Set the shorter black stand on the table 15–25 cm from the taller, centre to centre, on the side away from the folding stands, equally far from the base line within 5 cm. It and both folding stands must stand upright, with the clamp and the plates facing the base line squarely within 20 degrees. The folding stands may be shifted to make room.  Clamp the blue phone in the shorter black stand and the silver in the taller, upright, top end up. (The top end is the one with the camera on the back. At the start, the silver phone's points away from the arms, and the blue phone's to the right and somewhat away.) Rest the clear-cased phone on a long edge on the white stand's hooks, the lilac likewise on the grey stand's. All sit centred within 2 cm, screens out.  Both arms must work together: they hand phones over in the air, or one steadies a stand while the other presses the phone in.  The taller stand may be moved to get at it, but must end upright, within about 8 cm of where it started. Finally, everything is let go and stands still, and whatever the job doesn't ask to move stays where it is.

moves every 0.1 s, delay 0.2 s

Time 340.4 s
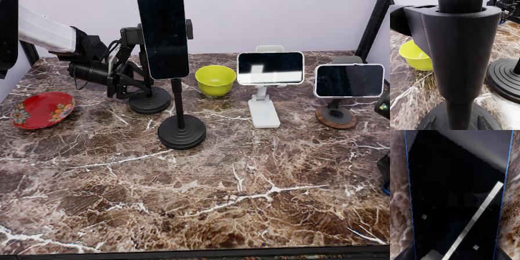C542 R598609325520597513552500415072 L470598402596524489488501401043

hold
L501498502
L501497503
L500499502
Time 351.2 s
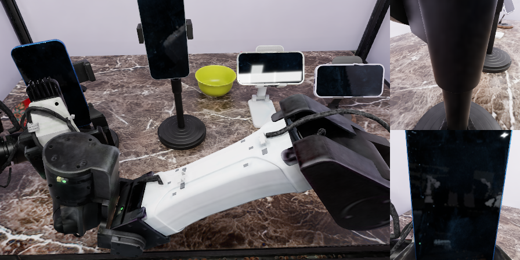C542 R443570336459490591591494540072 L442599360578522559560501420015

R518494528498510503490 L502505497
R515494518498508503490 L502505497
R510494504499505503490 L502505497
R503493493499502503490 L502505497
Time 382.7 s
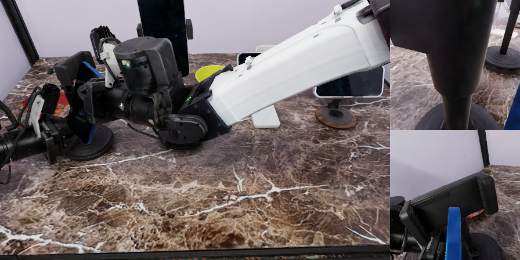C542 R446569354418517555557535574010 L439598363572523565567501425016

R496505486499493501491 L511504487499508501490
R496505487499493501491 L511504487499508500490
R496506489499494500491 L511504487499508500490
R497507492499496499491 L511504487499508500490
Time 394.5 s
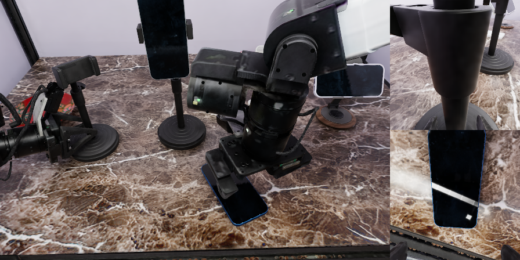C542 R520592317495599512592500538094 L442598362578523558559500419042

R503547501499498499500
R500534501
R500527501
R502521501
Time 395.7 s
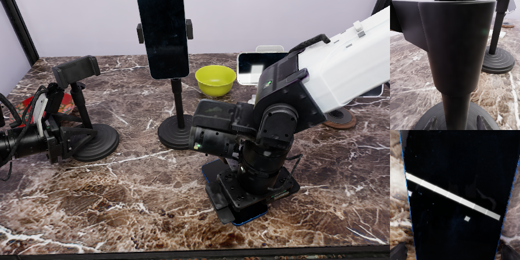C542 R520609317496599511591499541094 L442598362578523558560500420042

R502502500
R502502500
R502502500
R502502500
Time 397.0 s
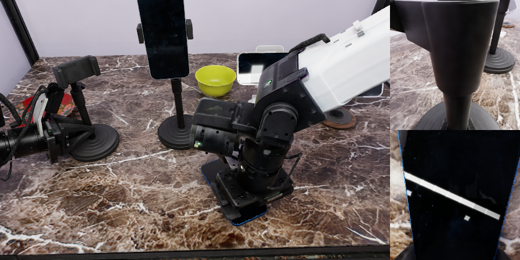C542 R520610317495599511591500541072 L442598362578523558560500420016

R502502499500500499485 L501500500500500499484
R502502500 L500500499
R502502500 L500499500
R502502500
R502502499 L500499500
R502502499 L501500500
R502502500 L500499500
R502502499
R502502500
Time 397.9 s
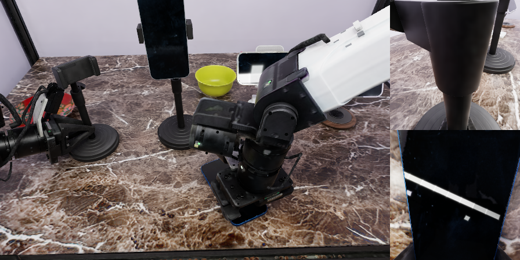C542 R520610317495599511591500541072 L442598362578523558560500420016

R502502500
R502488500
R501474500
R482465500511499503490
R462457501521498508490
R436455504533497514490
R418457505541496519490
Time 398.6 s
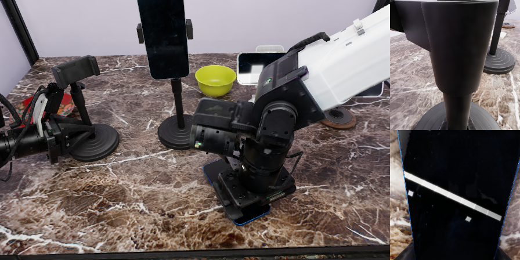C542 R521608317498599512591497541072 L442598362578523558560500420016

R413459513545498522490
R414457522547500524490
R416444533548502526490
R415432540549502529490
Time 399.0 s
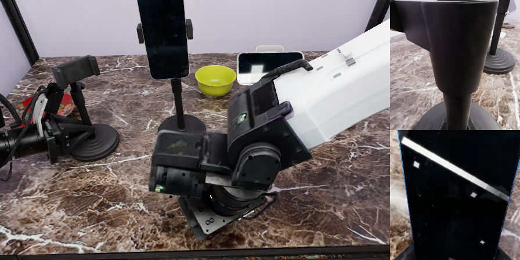C542 R504606314488591541587490549072 L442598362578523558560500420016

R418419549550502530490
R423411554550503529490
R431403558548504529490
R438396562545505530490
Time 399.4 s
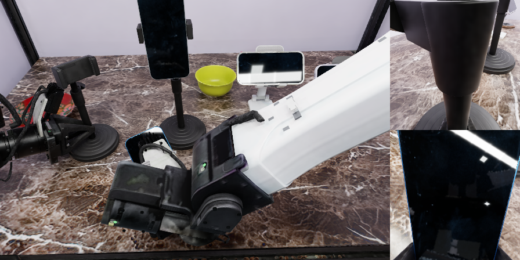C542 R484602323472566570587486548072 L442598362578523558560500420016

R449393564541507529490
R455390563538507529490
R464396548531507527490
R473404534525505525490
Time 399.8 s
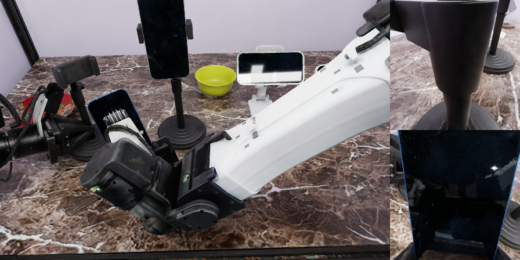C542 R468592339462533587587481545072 L442598362578523558560500420016

R484418516517504521490
R489429505511503519490
R492439501507502517490
R493445500505502516490
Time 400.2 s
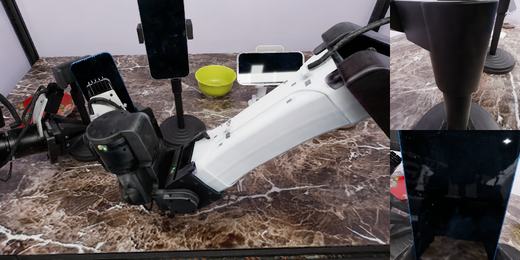C542 R461581350461511592590481540072 L442598362578523558560500420016

R493449499504501516490
R493450499504501516490
R494454499503501515490
R496463498502501511490
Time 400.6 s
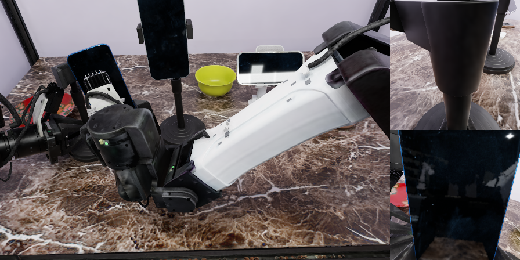C542 R460577350462507592591483539072 L442598362578523558560500420016

R498476498501500507490
R500485498501500503490
R500489499
R500490499
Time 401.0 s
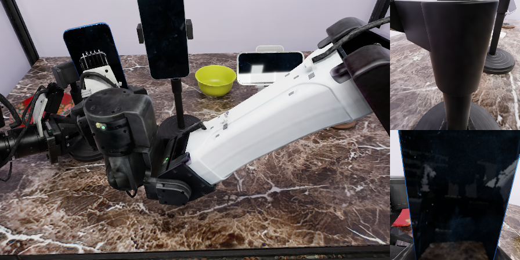C542 R459569351463501593593491536072 L442598362578523558560500420016

R500491499
R500492499
R500493499
R500497499
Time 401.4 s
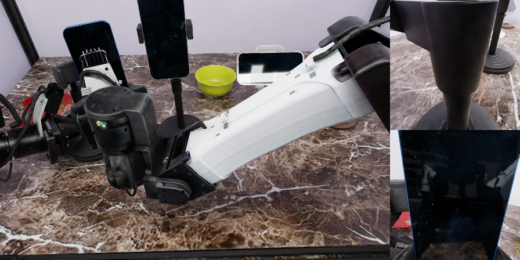C542 R459568351464501593593492536072 L442598362578523558560500420016

hold
R499505499
R499505499
R499505500
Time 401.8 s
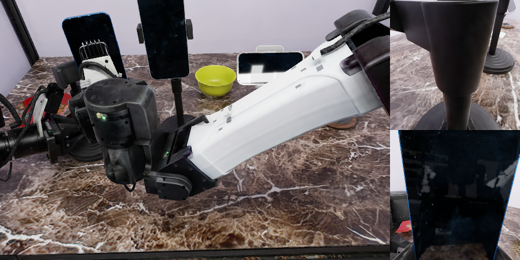C542 R460565351464500593593493536072 L442598362578523558560500420016

R499505500
R499505500
R499505499
R499505499
R499505500
R495510501498500500490
R490516502496501501490
R484518503495502502490
R480522505495502502490
R481530505496502499490
R484535505497502496490
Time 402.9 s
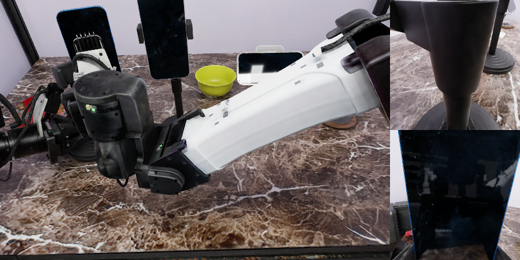C542 R457563352464500593593497536072 L442598362578523558560500420016

R491532504497502496490
R495526503498501496490
R496523501498499497490
R496521501499499497490
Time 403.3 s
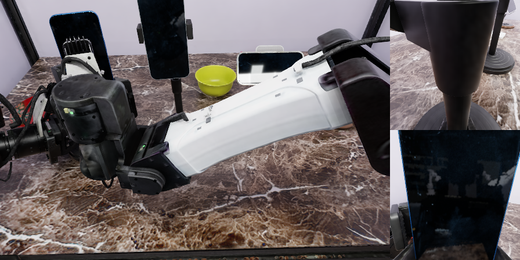C542 R453565353466501594594498534072 L442598362578523558560500420016

R497520501
R497520502
R497518502
R498513501
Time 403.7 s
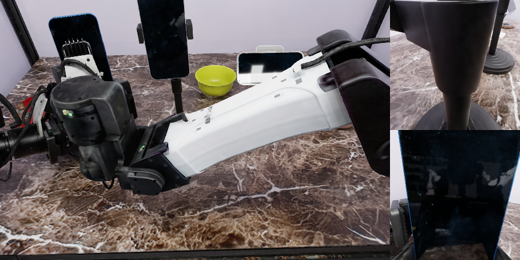C542 R453567353466502594594497534072 L442598362578523558560500420016

R500504501
R500497500
R500496501
R500496500
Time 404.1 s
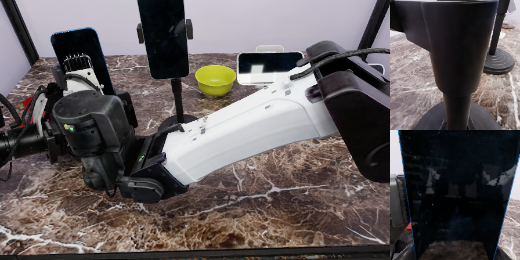C542 R452572353465504594594495535072 L442598362578523558560499420016

R500497500
hold
hold
R501498500
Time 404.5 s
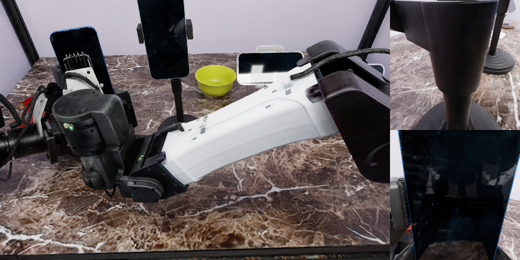C542 R452571353465503594594495535072 L442598362578523558560499420016

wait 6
R497498498499498501490
R494498495499495501490
R491498492499494501490
R489498490499493501490
R486498488500492500490
R484498485500492500490
R482497483500492500490
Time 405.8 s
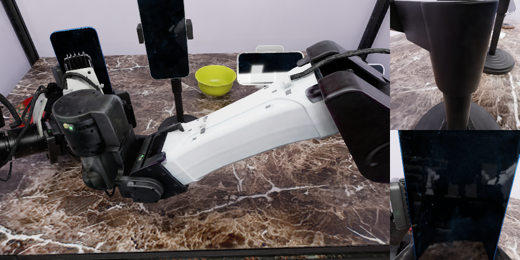C542 R451571352464503593593498536072 L442598362578523558560499420016

R480497481500491500490
R480497481500491500490
R481498481500491501490
R482498481500491501490
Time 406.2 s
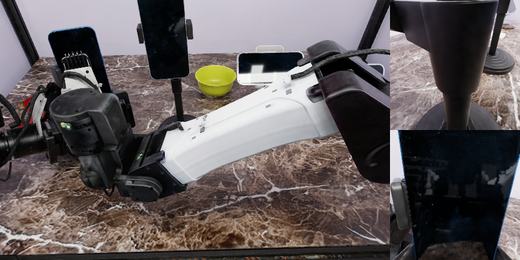C542 R451571352464504593593497536072 L442598362578523558560499420016

R482498482500491501490
R482498482500491501490
R482498482500491501490
R483498482501491501490
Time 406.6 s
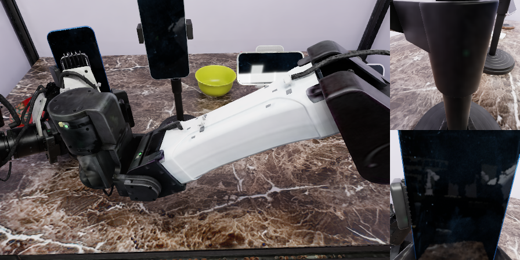C542 R450571352464504593593497536072 L442598362578523558560499420016

R485499483501492501490
R487499485500492500490
R488499488500493500490 L500502501
R490500490500494500490 L499503501
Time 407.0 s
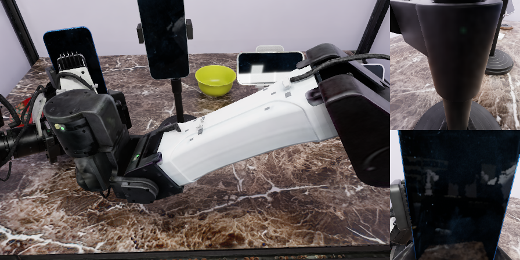C542 R449571351463504593593498538072 L442597362579522557559500419016

R493500493500495500490 L499504502
R497501496 L499505502497498501490
R499501498 L498505502497497501490
L497506502496497501490
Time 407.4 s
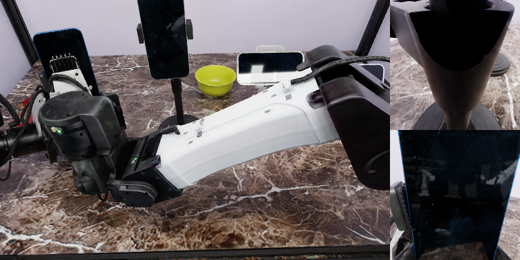C542 R446570348457504590590499543072 L443597361580520556557502418016

R503501500 L497506502496497501490
R503501501 L497507502496497501490
R503501501 L497507502496497501490
R503501501 L497507502496497501490
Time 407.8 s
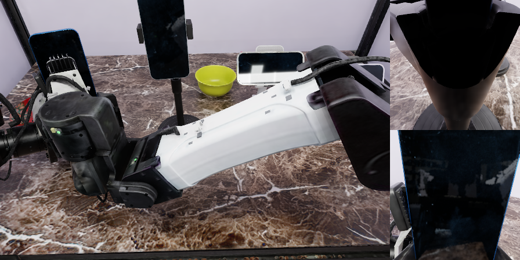C542 R445570348455504589590499545072 L443596361580520556557502418016

R503501501 L497506502496497501490
R503501501 L497506502496497500490
R503502501 L497506502497497500490
R503502501 L497506502497498500490
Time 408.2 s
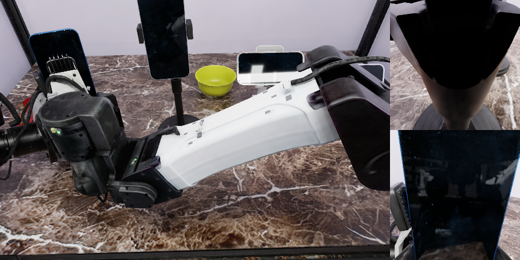C542 R445570348455504589589499545072 L443596361580521556557502418016

R503501501 L497506502497498500490
R502501500502501498490 L497507502497498500490
R500500499502500496490 L497509502497498500490
R499500498503499495490 L497510502497498500490
R498500497503498495490 L497511502497498500490
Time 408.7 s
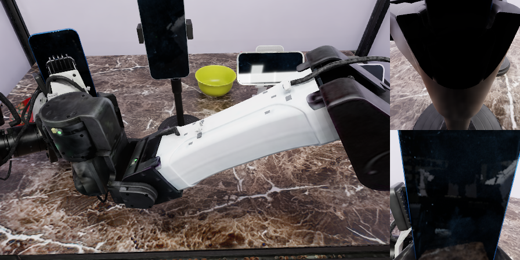C542 R446570348455504589589498545072 L443596361580521556557502418016

R498500497502498496490 L497512501497498500490
R498501497501498498490 L497512501496498500490
R498501497 L497512501496498500490
R498501498 L497512500495498501490
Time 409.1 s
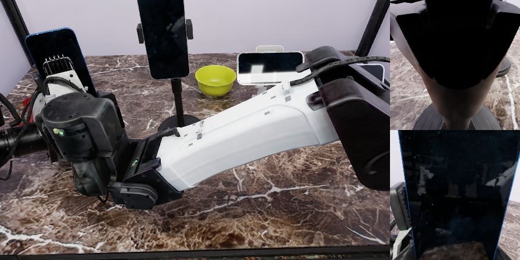C542 R446570347455503589589494545072 L443596362580520557557503418016

R498501498 L497512500495498501490
R498501498 L497513500494498501490
R498501498 L497512500495498501490
R498501498 L497512500495498501490
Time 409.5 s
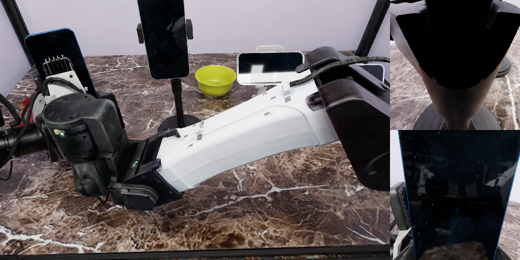C542 R446570347455502589589494545072 L443596362580519557557504418016

R498501498 L497512500495498501490
R498501498 L497512500495498501490
R498501499 L497512500494498501490
L497512500494498501490
L497512500495498501490
L497512500495498501490
L497512500495498501490
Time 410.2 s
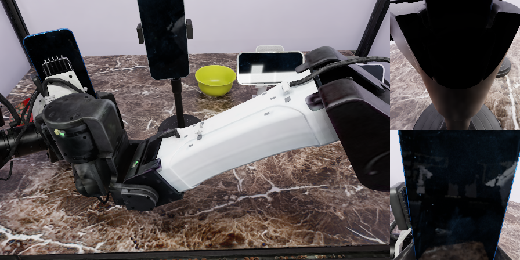C542 R445570347454502589589494546072 L443596362580519557557504418016

L497512500495498501490
R498500499501499498490 L497512500495498501490
R497499498501498497490 L497512500495498501490
R495499497502498497490 L497512500494498501490
R494499497503497496490 L497512500494498501490
R495498497503498496490 L497512500495498501490
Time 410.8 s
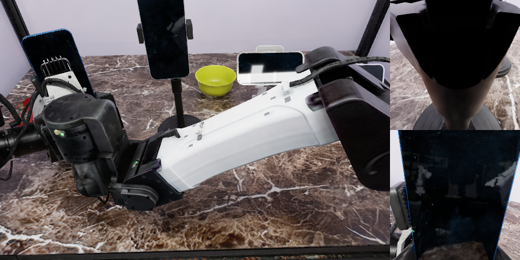C542 R445570347453503588588494547072 L443596362580519557557504418016

R496498498502498497490 L497512500495498501490
R497498498 L497512500495498501490
R497498498 L497512500495498501490
R498498498 L497512500495498501490
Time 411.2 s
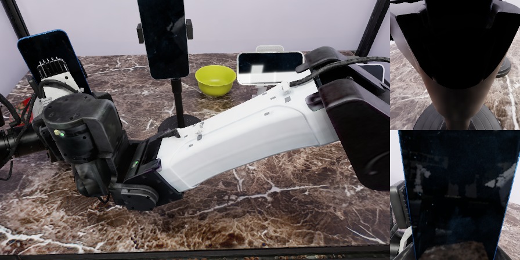C542 R444570346452503587587491548072 L443596362580519557557504418016

R498498499 L497512500495498501490
R498498499 L497512500494498501490
R498498499 L497512500494498501490
R498498499 L497512500495498501490
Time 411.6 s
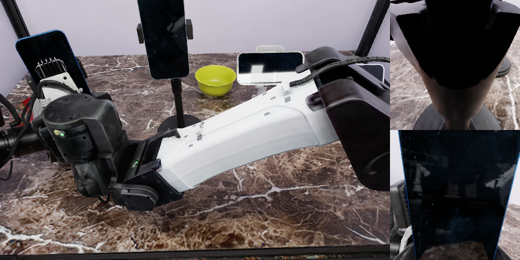C542 R444570346451503587587490549072 L443596362580519557557504418016

R499498499 L497512500495498501490
R499498500 L497512500495498501490
R499498500 L497512500495498501490
L497512500495498501490
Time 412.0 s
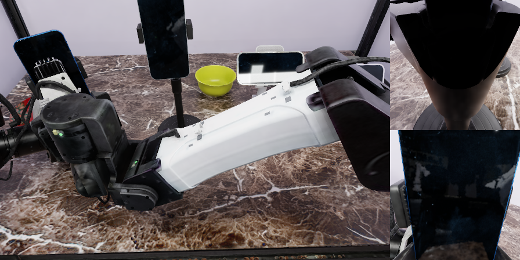C542 R444570346451503587586488549072 L443596362580519557557504418016

L497512500495498501490
L497512500495498501490
L497512500494498501490
R497498499500498502490 L497512500494498501490
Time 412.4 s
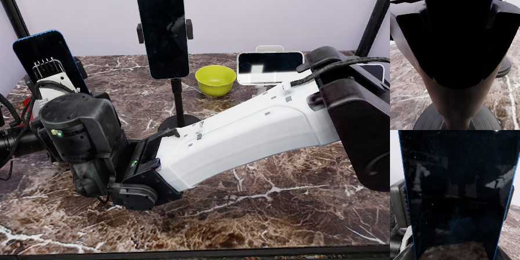C542 R443570346451503587586488549072 L443596362580519557557504418016

R495498499500496502490 L497512500495498501490
R495498499500493502490 L497512500495498501490
R495498501501492502490 L497512500495498501490
R496498502501491502490 L497512500495498501490
R499498504501491502490 L497512500495498501490
R501498507500491502490 L497512500495498501490
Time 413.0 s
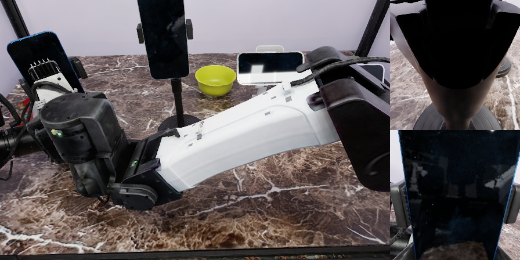C542 R442570345447503584584488553072 L443596362580519557557504418016

R503498508500492501490 L497512500494498500490
R504497509500494500490 L497512500494498500490
R505497508500496499490 L497513500494498500490
R505497508 L497513500494498501490
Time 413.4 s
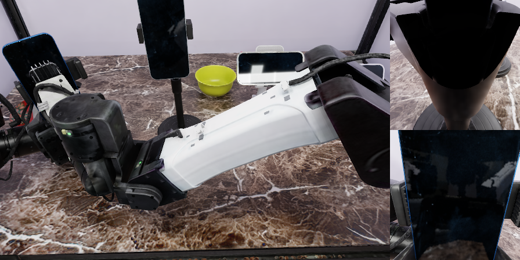C542 R440571344440502580580490560072 L443596362580519557557504418016

R506497507 L497513500494498501490
R506497507 L497513500494498500490
R506497507 L497512500495498500490
R506497507 L497512500494498500490
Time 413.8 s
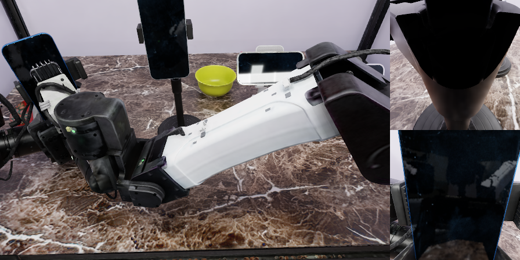C542 R440571344438502578578489562072 L443596362580519557557504418016

R505497506 L497513500494498500490
R505497506500503501490 L497513500494498501490
R504497506500503501490 L497513500494498501490
R504497505500503501490 L497513500494498500490
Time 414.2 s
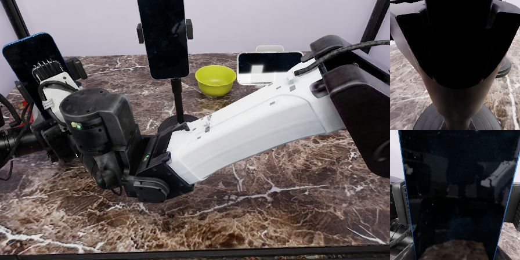C542 R440571345436503577576489564072 L443596362580519557557504418016

R504497505500503501490 L497512500494498500490
R504497505500503501490 L497512500494498500490
R504497505500503501490 L497513500494498501490
R503497505500503501490 L497513500494498501490
R503497505 L497513500494498500490
R503497504 L497512500494498500490
R502497503 L497512500494498501490
R501498502 L497513500494498501490
R500498501 L497512500494498501490
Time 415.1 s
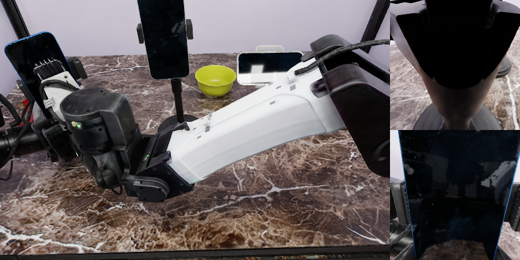C542 R441571345437503578577489563072 L443596362580519557557504418016

L497512500495498501490
R499498500 L497512500495498501490
R499498500 L497512500495498501490
R499498500 L497512500495498501490
L497512500495498501490
L497512500495498501490
R499498500 L497512500494498501490
L497512500494498501490
R499498500 L497512500495498501490
R499498502 L497512500495498501490
R499498505 L497512500495498501490
R500498506 L497512500495498501490
R500498507 L497512500495498501490
